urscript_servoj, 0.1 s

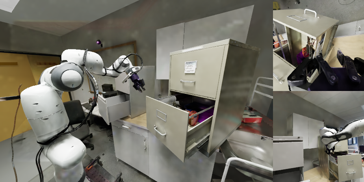R joints 6 -4 -5 -97 -33 97 19, 559 -135 455, 8 -53 -84, 28 82 -49, 42. Camera -86 -495 639, 81 54 -24, 54 -84 -5
servoj([0.1013, -0.0629, -0.0932, -1.6903, -0.5782, 1.6934, 0.3308])
rq_move(127)

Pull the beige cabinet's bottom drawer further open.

servoj([0.0363, 0.0242, -0.1611, -1.5393, -0.4086, 1.6379, 0.2023])
rq_move(126)
